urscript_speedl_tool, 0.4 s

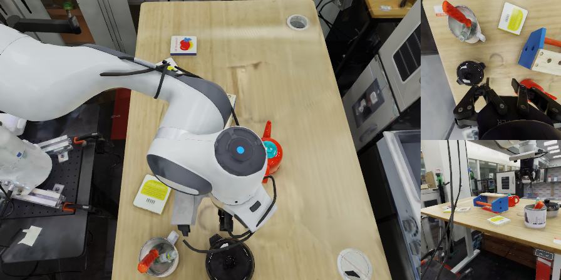R 40 682 164, -1 100 3, 7 -3 100, 66. Camera 848, 1 89 45, 100 -1 0

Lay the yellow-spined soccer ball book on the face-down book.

speedl(in_tool([0.077, 0.267, 0.004, 0.01, 0.00, -0.30]), a=5)
rq_move(63)
